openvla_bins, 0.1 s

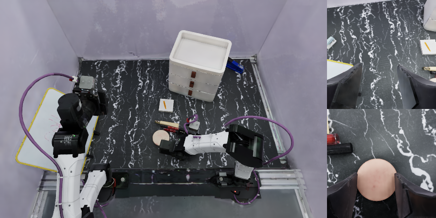R 122 163 999, 29 -28 92, 94 27 -21, 53. L -250 -43 780, 13 -67 73, 99 11 -7, 55. Camera 975, -1 -50 -87

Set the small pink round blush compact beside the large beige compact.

128 128 128 128 128 128 105 128 128 128 128 128 128 152
